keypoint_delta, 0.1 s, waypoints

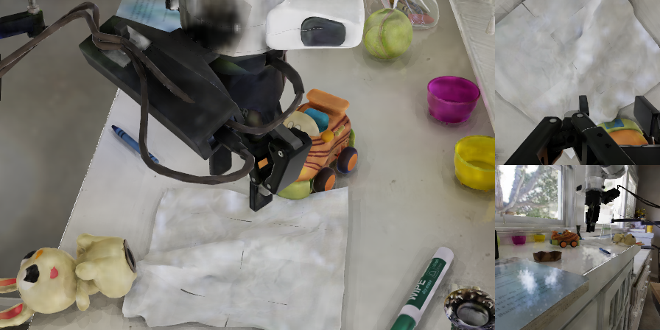R -6 420 503, 0 99 12, -67 -9 74, 51. Camera 487, 0 62 78, 100 0 0

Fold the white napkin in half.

R555510482506498505483505459
